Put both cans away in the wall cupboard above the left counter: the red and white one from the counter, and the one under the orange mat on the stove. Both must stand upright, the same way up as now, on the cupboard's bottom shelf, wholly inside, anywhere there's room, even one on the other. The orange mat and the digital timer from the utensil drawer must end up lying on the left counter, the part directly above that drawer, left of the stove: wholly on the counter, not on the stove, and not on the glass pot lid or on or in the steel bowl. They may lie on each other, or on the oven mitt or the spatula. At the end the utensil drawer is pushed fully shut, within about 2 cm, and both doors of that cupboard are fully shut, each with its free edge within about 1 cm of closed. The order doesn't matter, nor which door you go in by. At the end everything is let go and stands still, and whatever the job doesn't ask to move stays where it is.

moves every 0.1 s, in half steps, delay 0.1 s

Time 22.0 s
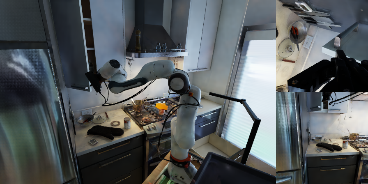C519 R405568504434553553451416523000e556546436

R380500562494512504500
R391524566496508500500
R410528567
R448524565499504502500
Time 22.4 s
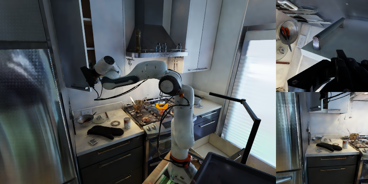C519 R394566513434552554454415527000e546549437

R477516562
R500512575499500508500
R514512594500500511500
R519514613499500513500
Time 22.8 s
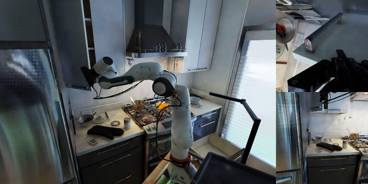C519 R393566524433550555457414527000e540551440

R519520624501502513500
R509524627501500513500
R499526625499500513500
R483524623498500514500
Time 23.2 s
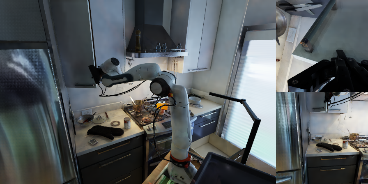C519 R399565544430545555463411526000e538553445

R470522622498500514500
R459520619500500515500
R452520619500498515500
R448518602498498514500
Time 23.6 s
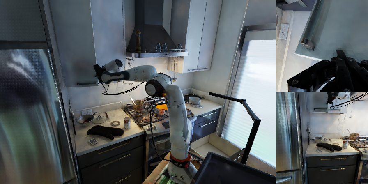C519 R399566561427541555469409526000e532558453

R450518588498498514500
R450518564497500512500
R452518545498498510500
R454518529498498506500
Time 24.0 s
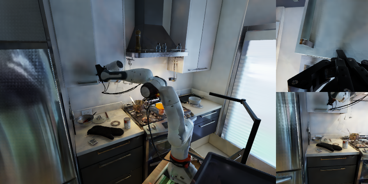C519 R396566573426536556474407526000e526565461

R458518520
R462520515
R462524513494498500500
R467526506494498500500
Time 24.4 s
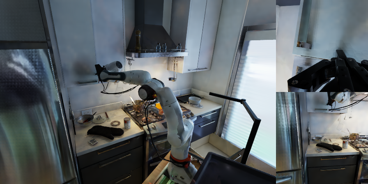C519 R394565577425534557475406524000e523569464

R471526501494498500500
R473528498494498500500
R476528495494498500500
R476528495494498500500
